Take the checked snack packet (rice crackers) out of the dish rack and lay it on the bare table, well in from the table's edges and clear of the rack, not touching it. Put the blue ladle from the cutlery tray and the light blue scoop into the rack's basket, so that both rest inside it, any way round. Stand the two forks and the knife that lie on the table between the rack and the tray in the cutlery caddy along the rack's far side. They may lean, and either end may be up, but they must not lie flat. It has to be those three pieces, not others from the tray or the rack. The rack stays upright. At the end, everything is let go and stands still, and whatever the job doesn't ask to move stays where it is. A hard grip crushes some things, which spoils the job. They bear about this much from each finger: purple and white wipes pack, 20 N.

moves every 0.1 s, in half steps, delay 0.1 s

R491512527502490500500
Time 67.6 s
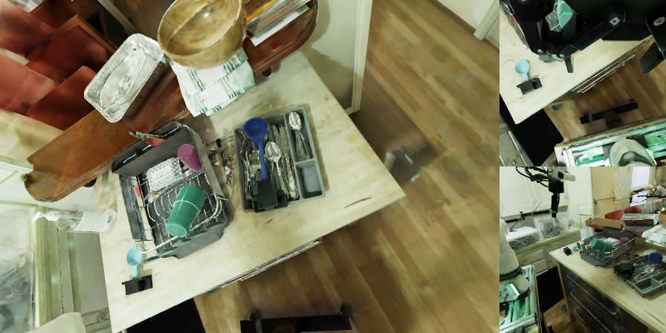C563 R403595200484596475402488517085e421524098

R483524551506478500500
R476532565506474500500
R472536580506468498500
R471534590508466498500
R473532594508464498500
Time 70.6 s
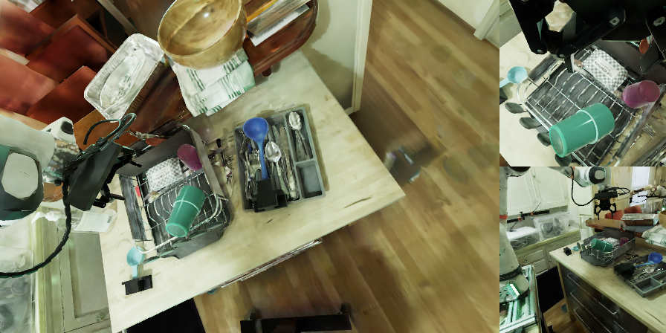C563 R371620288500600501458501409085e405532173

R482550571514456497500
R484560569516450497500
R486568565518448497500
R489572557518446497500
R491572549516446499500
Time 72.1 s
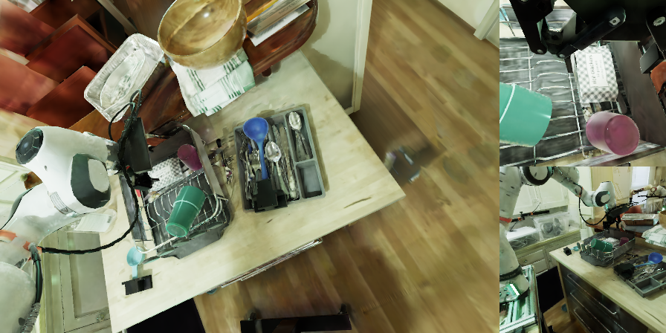C563 R365646306494598519522520404085e404543187

R502522502508482500500
R502520502506482500500
R504514500506488500500
R506508500504492500500
R504504500504494500500
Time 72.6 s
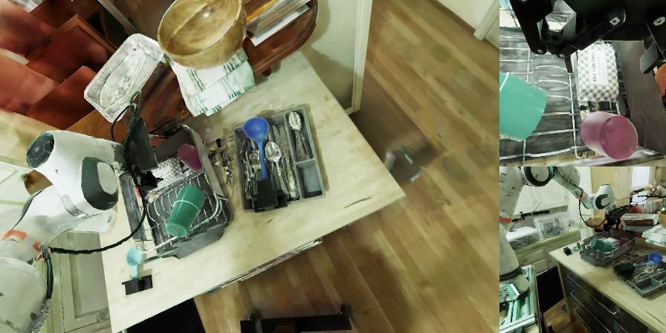C563 R364649307493598520529522407085e405544188

R504502498
R504504498
R504504498
R506504496
R504500496
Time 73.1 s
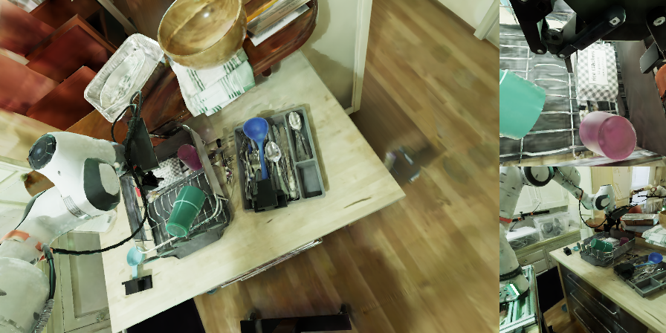C563 R364650307492597522531523408085e406544188

R504498496
R502496498
R502494498
R500494498
R500496498
R502496496
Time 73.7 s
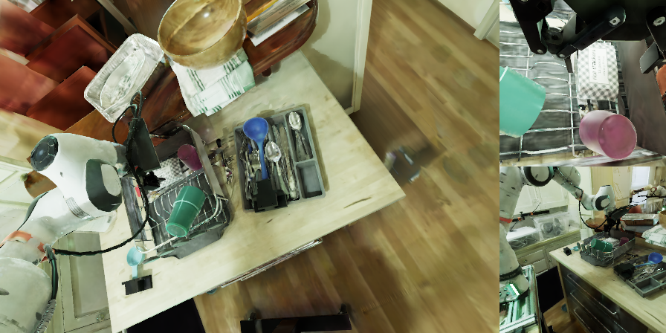C563 R365650307492597522532523408085e406544188

R502498496
hold
hold
hold
hold
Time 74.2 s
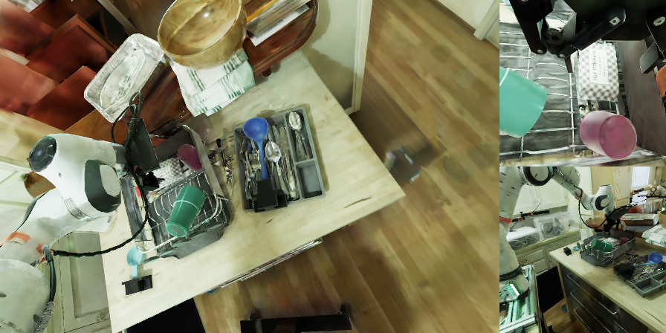C563 R365649306492597522532523408085e406544188

hold
R486518501
R470536500
R458554502500498498500
R450570509
R455580517
R465580526
R478560529
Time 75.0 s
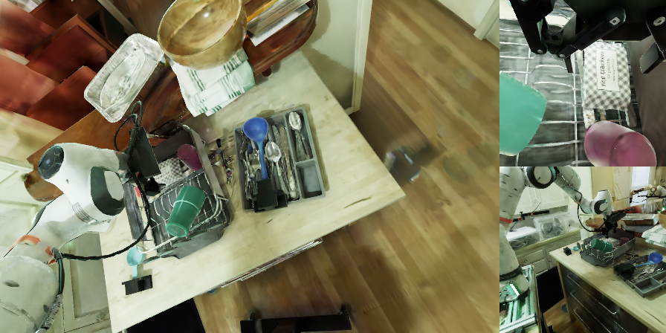C563 R359658304492598520535522409085e404547190

R484552535
R486544537
R486534535
R486534535
R486532533
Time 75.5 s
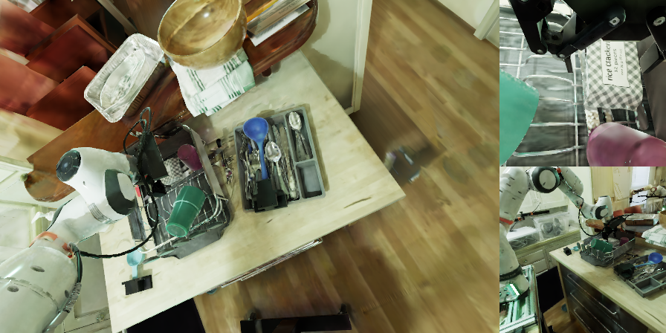C563 R358666305492598520535522409085e403551193

R486528531
R488526531
R488526529
R488526529
R488526529
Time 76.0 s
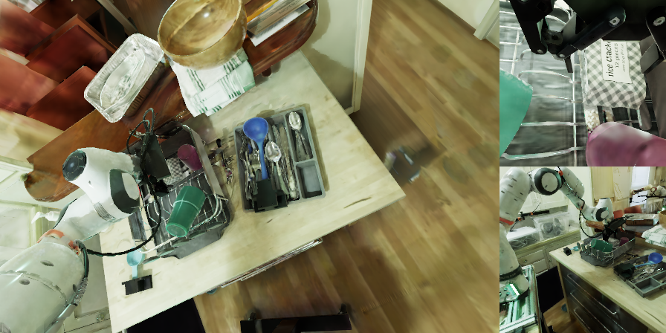C563 R358669306492598520535522409085e403554195

R488526529
R488528529
R488524529
R487520527
R489516527
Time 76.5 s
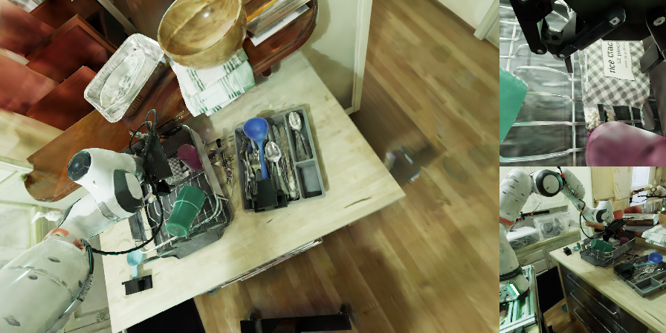C563 R358671307492598520535522409085e402555196

R489512525
R489512525
R489512523
R491512521
R493510514
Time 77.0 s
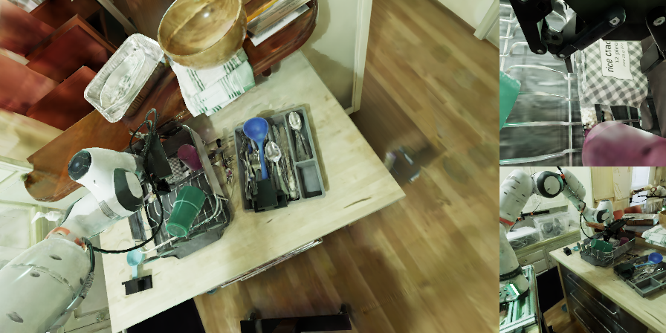C563 R357672308492597521534522409085e401557196

R497506510
R500502506
hold
R502496498
R502494496
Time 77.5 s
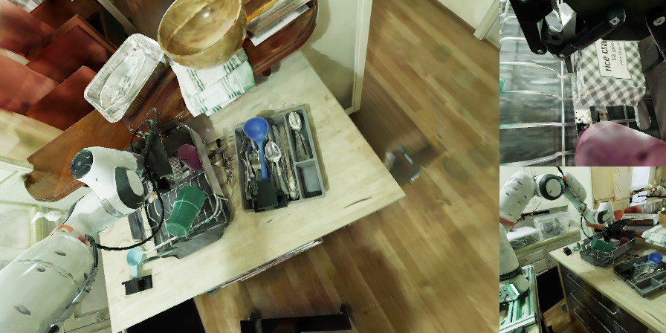C563 R356674310493597522533523408085e400559198

R502496496
R502496496
R502496496
R502496496
R502496496
R502496496
R504494492496498500500
R505492490494496498500
R507492486490496499500
R509492481488494497500
R509490481486492497500
R509492479486492497500
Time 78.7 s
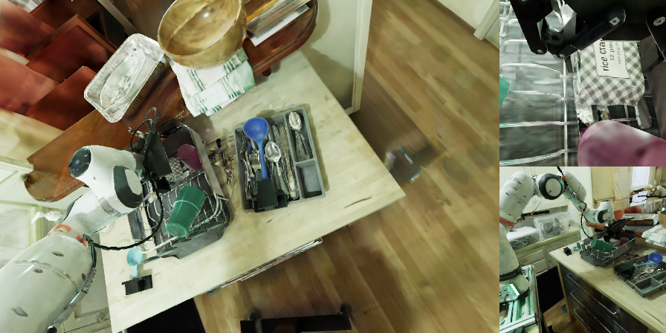C563 R357673309494598520533521408085e400559197

R505494484488492499500
R503496488490494501500
R501498490492494500500
R499498490492494500500
R498500494494494500500
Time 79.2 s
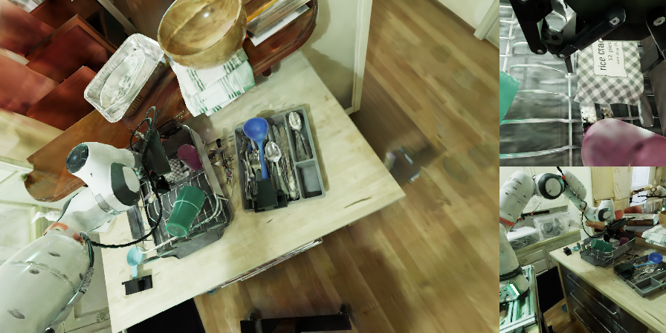C563 R358672308495598517535517408085e401558197

R496500500494494500500
R496504502494496502500
R496508502
R496512502
R496516500
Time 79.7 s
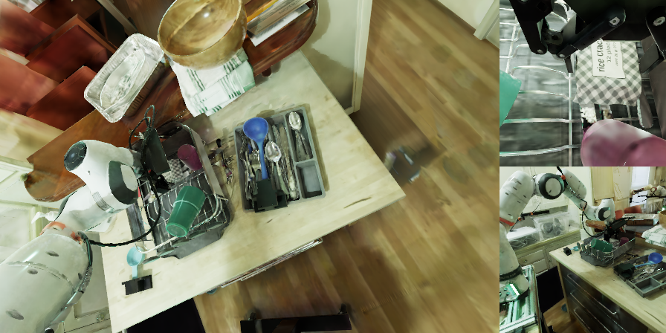C563 R358671308495599515536516408085e401558197

R494516500
R494514502
R494512502
R494510502
R494510502
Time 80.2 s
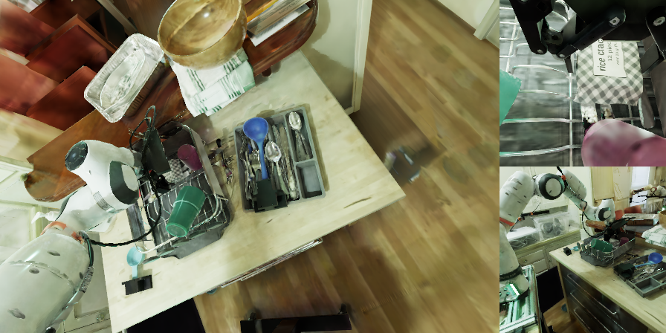C563 R358672308495599515536516408085e401559198

R496510502
R496508502
R496504502
hold
R496498498
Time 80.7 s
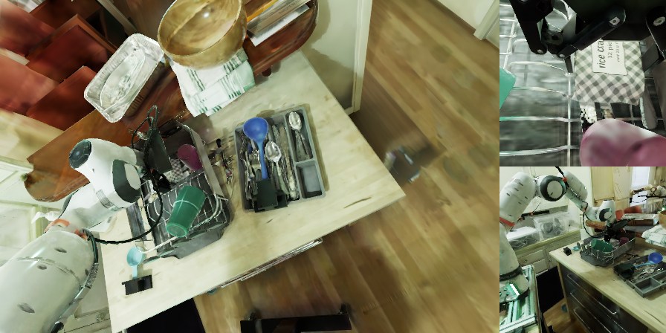C563 R358673308495599514537515408085e401560199

hold
hold
hold
hold
R502498498500500500494
R502498498500500498494
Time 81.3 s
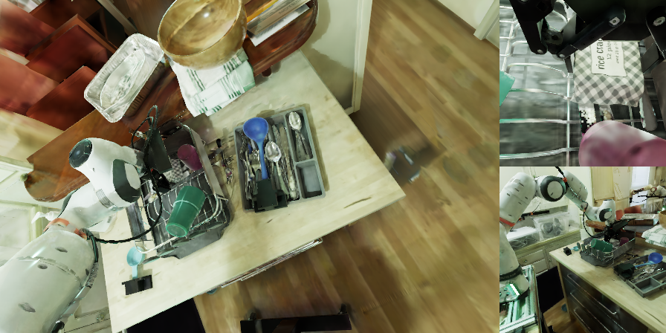C563 R357673308494599513537515408084e401560199

R502498498500500498495
hold
hold
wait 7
R504490498
R504480496
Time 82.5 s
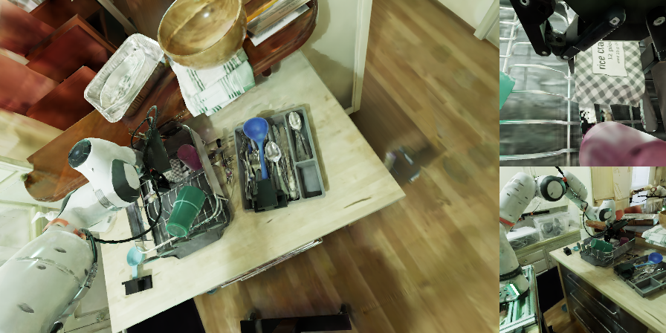C563 R357673308494599513537514408079e401560198

R506464492
R507450488
R509426479
R510408471
R512398465
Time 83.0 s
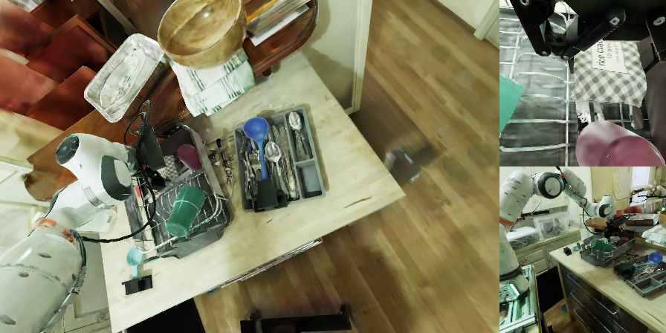C563 R358665309495599514537515408079e401556196

R512394459
R510428463
R506464468
R503496474
R501512480498502506500
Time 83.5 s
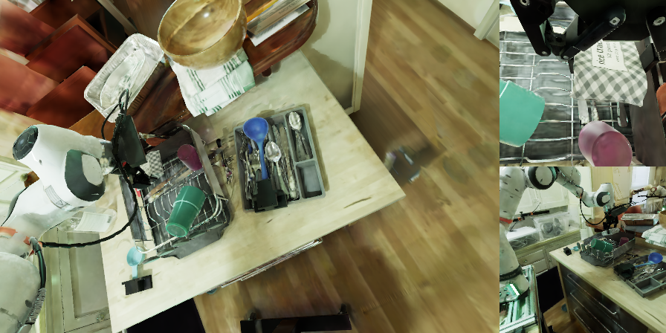C563 R359648306497599515537515408079e403547190

R499514484498502506500
R499510490500502506500
R498504496500500506500
hold
R496496500
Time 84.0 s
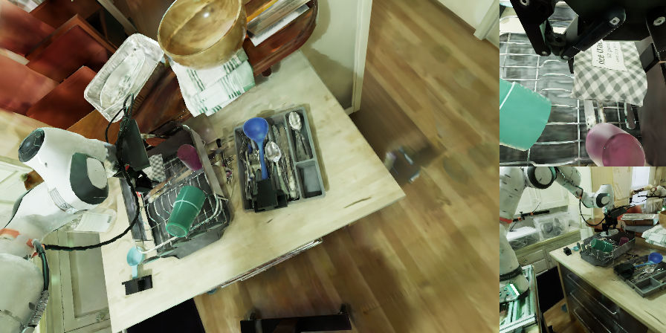C563 R360650303495599513536514408079e404546189

R498496502
hold
hold
hold
hold
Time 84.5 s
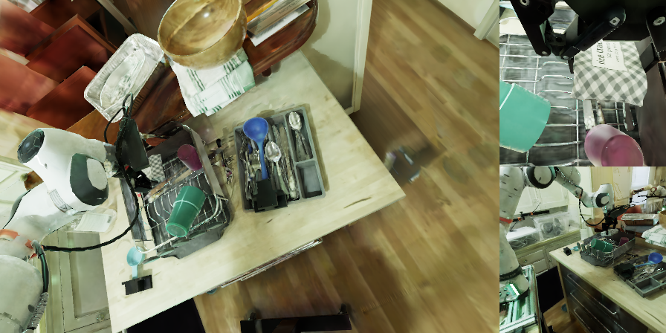C563 R359649303494599513537515408079e404546189

R485492487500518500500
R470482472500534502500
R449478453500546500500
R434478438500552500500
R447482447500542498500
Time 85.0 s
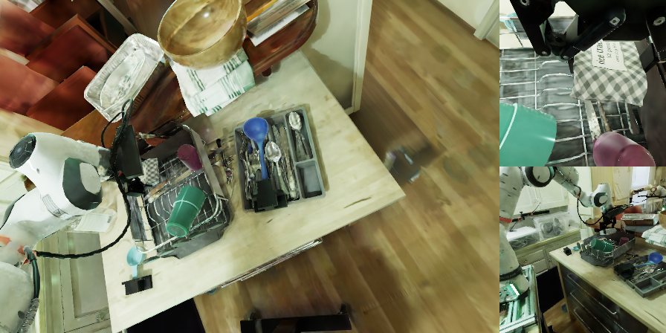C563 R354648300494599513523515404079e403544187

R449488447500542498500
R451492447502544498500
R460496456502540496500
R453500453502542496500
R447500449502546496500
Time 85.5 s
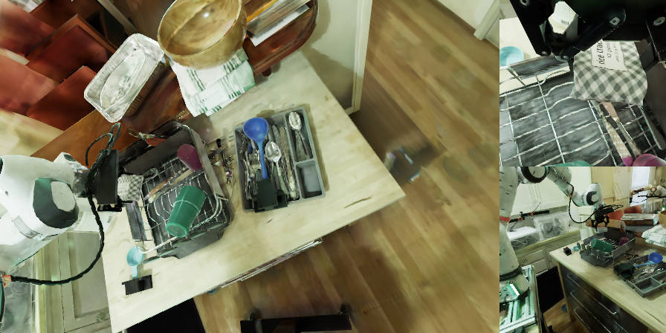C563 R342646289496599513499513401079e397540181

R458500458504540496500
R454504457504542496500
R451506455504546496500
R462506466504538496500
R456510464506540496500
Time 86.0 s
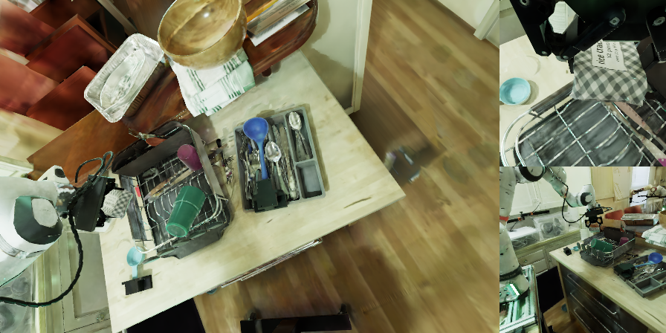C563 R331648279497599512474510404079e393539177

R452514463506546496500
R462512470506538494500
R456520468506540496500
R452528469504546496500
R467526480506536496500
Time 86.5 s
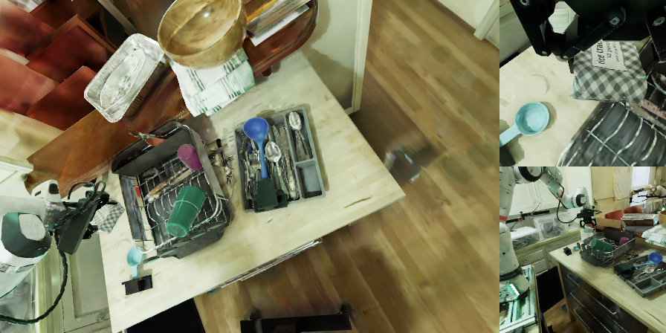C563 R321650270498599511451509413079e388539175

R461540482504538496500
R459554482504544498500
R465548492506536498500
R465564492504536498500
R466574494504540498500
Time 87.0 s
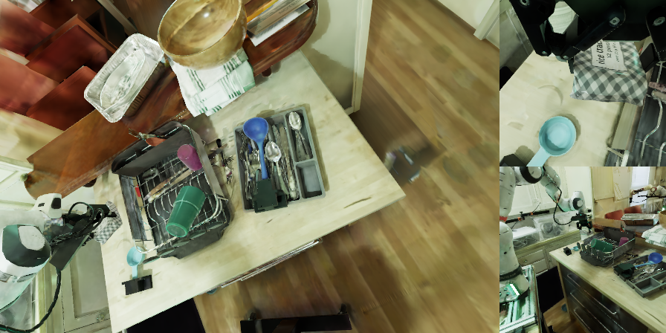C563 R314657263499599510432507427079e383540174

R470574496504538498500
R472586500504534498500
R476590505504532498500
R478590509504528498500
R481576511504524498500
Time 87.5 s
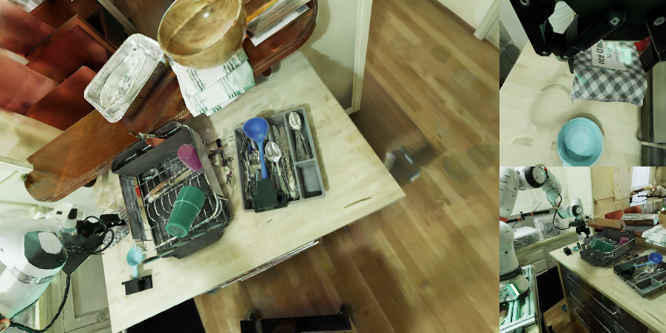C563 R310671260500600509418505442079e378546176

R483566515504518498500
R483554517504512498500
R483544519504510498500
R481538519504508498500
R481534517504508498500
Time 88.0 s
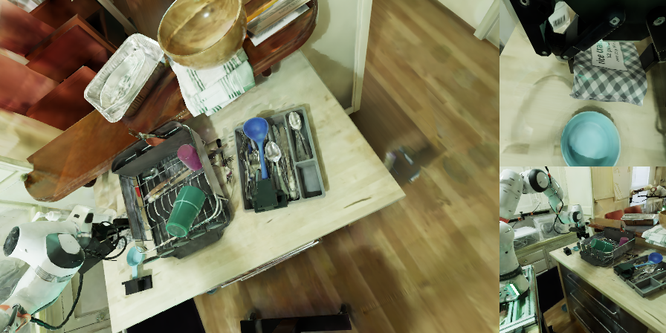C563 R310681259500600509414505449079e375551179

R481526517504506498500
R481526517504504496500
R483526517504504496500
R483528517504504496500
R483530515504504496500
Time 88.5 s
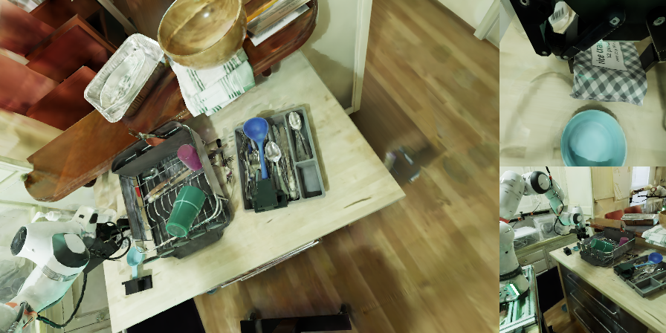C563 R310685259500600509413505450079e374553180

R483526515504504496506
R483520517504504496506
R483514517504504498505
R483510517
R485510515
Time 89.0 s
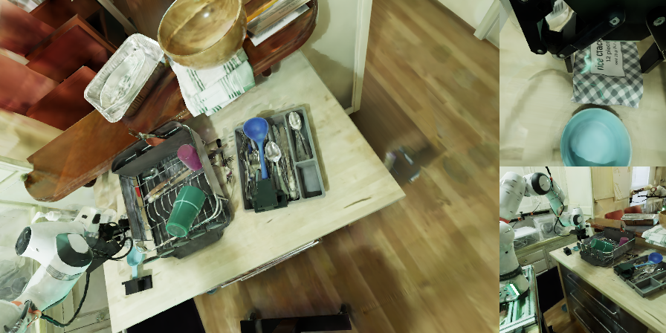C563 R310687259500600509413505451085e373554181

R485510515
R487510513
R490508509
R496506504
hold
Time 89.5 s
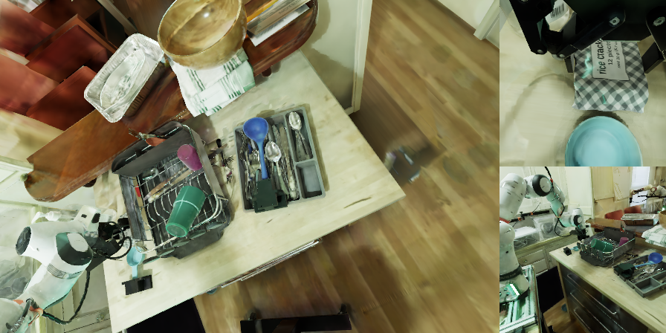C563 R308688261500599511412506452085e371556181

R504498500
R506496500
R506496498
R504496498
R504496498
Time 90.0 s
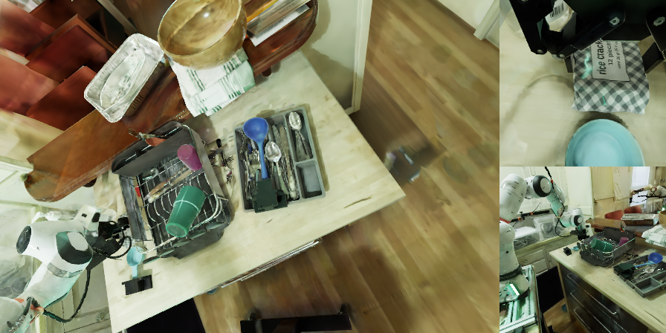C563 R307689262501599511412506452085e371557181

R504496498
R504498498
R502496498
R502496498
R502496498
R502496498
R502496498
R502498498
R502498498
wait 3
R502476494
R502452492
